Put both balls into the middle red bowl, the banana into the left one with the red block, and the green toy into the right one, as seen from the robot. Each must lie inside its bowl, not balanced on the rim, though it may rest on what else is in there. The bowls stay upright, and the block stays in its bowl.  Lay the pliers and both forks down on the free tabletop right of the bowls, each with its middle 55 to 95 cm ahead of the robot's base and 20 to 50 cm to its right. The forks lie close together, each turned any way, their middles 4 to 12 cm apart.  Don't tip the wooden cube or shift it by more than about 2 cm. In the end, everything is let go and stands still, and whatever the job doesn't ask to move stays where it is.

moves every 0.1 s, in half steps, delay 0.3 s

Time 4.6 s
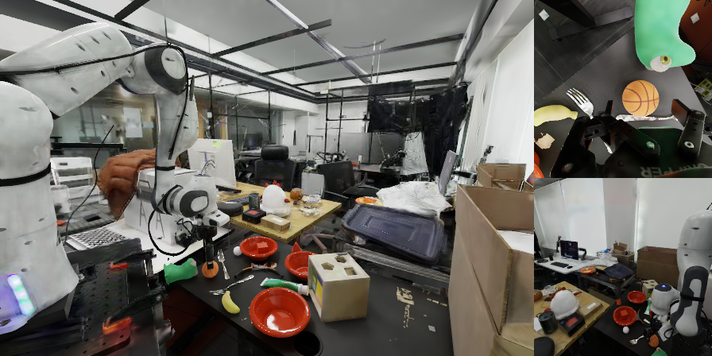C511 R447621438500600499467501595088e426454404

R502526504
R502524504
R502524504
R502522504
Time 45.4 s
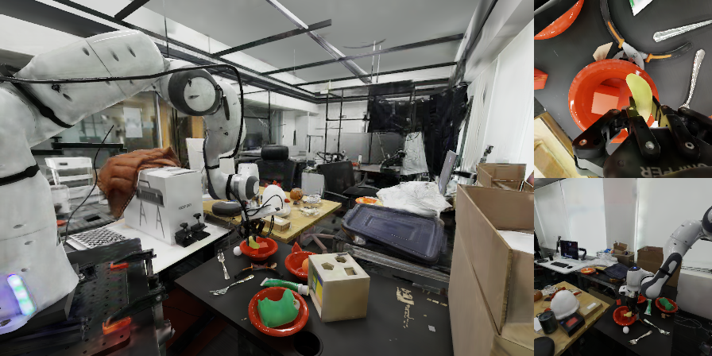C511 R486613464503600501410503457027e454468385

R491490529499496506490
R491490523499496508490
R490488517499496508490
R489488511499496508490
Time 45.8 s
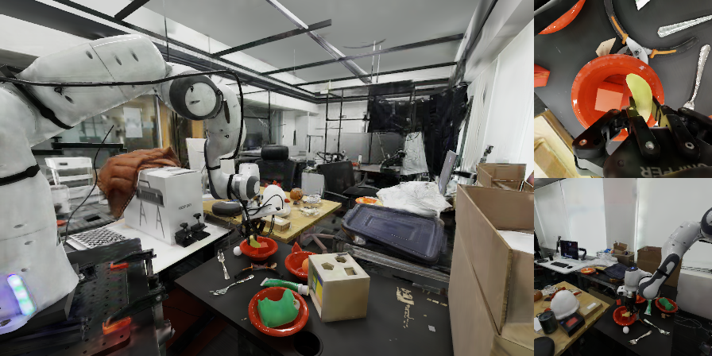C511 R487613467503600501410503457027e454470386

R489488509499494506490
R489486507497494506490
R489486507497494506490
R491486507499494506490
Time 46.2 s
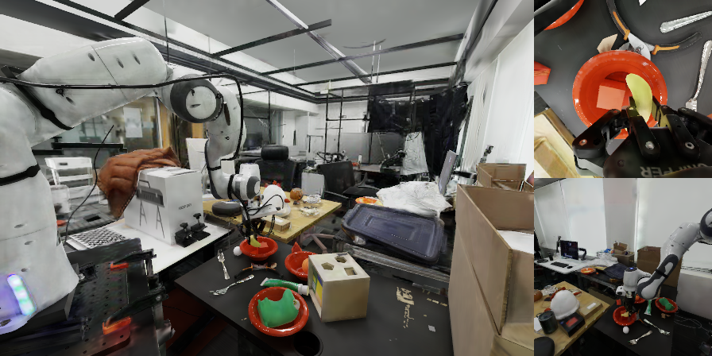C511 R487614469503600501409503458027e453471387

R494490505
R498494500
R500496496
R502498496
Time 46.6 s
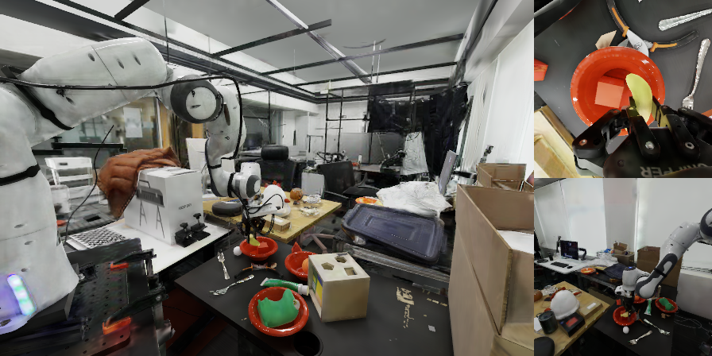C511 R486613470500600500410500456027e453471387

R502498496
R502496496
R502496496
R500496496
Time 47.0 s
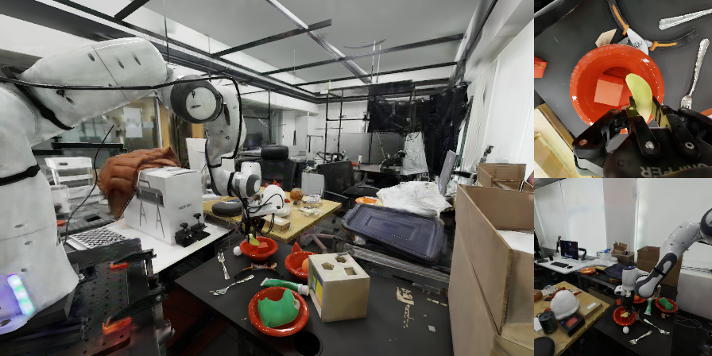C511 R486612470500600500411500455027e453471387

R500496498
hold
R498498498
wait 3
R494512501500508500490
R491526505500514500490
R489534507500518500490
R493536509500518498490
R495540511500514498490
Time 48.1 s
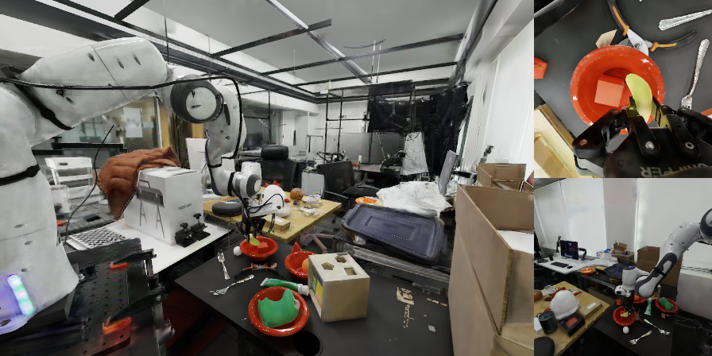C511 R486612470499600500410500456027e453471387

R499540512500512496490
R504540516502512496490
R508542517502510496490
R510538519504510496490
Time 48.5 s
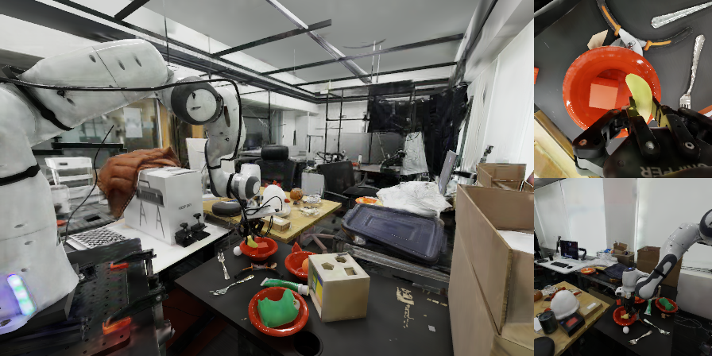C511 R484615469498600499408498460027e453472388

R510538519504508496490
R510538519503508494490
R510534519503508494490
R510530521503508494490
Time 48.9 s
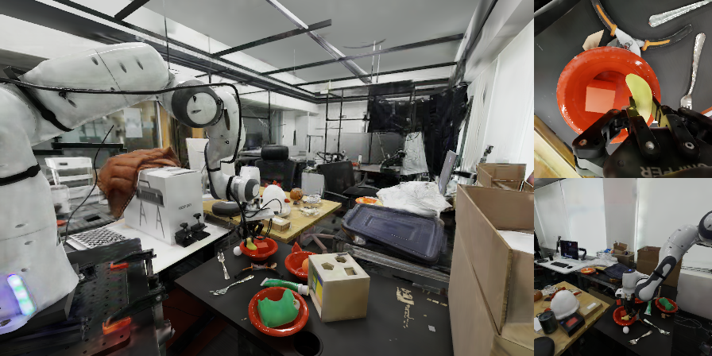C511 R483617469498600498408497462027e453474388

R510526521504506496490
R510522519504506496490
R510522517504506496514
R510522517504506496514
